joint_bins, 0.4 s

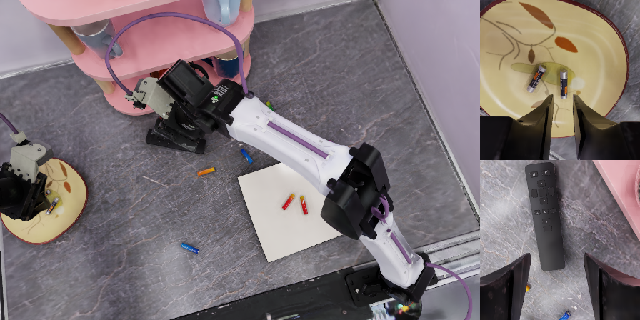R joints 37 139 127 -45 -10 -17, 442 62 76, 31 48 -82, 84 -54 0, 60. L joints 19 110 83 -52 18 59, 369 411 59, 26 -24 -94, -66 -75 1, 20. Camera 155 13 746, 27 -8 -96, -26 -97 1

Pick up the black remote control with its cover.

129 133 132 134 124 122 180 128 128 128 128 128 128 62
